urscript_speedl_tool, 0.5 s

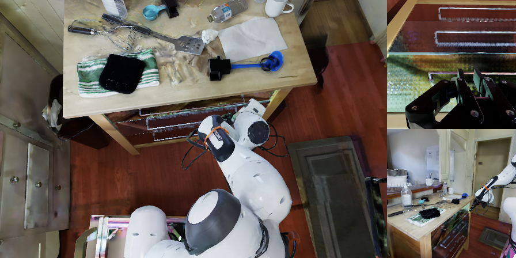R 166 992 382, -8 87 50, -99 0 -15, 23. Camera 933, 0 95 31, 100 0 0

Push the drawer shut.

halt
